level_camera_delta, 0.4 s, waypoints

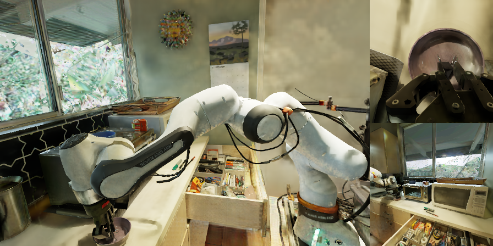R -265 469 527, 6 98 20, 11 20 -97, 24. Camera 508, -1 22 98, 100 5 0

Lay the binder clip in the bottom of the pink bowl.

R499496499500500501476
